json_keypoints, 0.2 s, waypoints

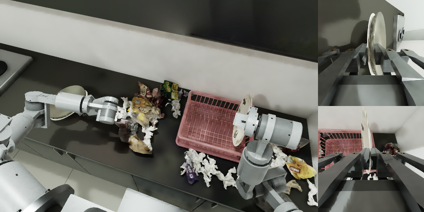R 487 -222 309, 57 -24 -79, -12 -97 20, 2. L 407 598 104, 5 77 -63, 19 61 77, 16. Camera 15 -10 981, 53 18 -83, 33 -94 0
{"right": {"points": [419.1, -193.8, 403.6, 488.7, -211.0, 306.7, 486.0, -232.9, 311.2]}, "left": {"points": [401.9, 505.1, 180.1, 410.8, 608.9, 118.0, 403.9, 587.1, 90.7]}}

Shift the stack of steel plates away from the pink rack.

{"right": {"points": [420.5, -194.0, 406.3, 489.9, -213.1, 309.8, 487.4, -232.5, 313.9]}, "left": {"points": [393.9, 483.4, 143.0, 404.2, 590.0, 88.0, 400.8, 579.7, 71.2]}}
